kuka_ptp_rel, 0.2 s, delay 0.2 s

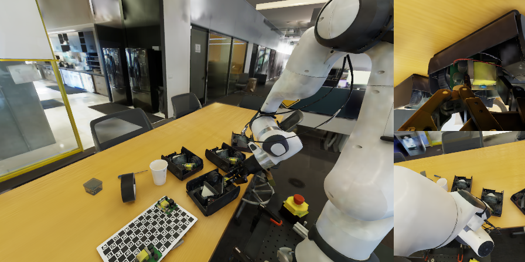R joints -23 8 -6 -158 104 139 -161, 388 -98 75, 59 38 -72, -55 84 0, 35. Camera 117 462 603, 59 -68 -42, -74 -67 4

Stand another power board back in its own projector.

PTP_REL {A1 -0.05, A2 0.53, A3 -0.05, A4 0.09, A5 0.34, A6 -0.19, A7 -0.56}
GRIP(0.4)
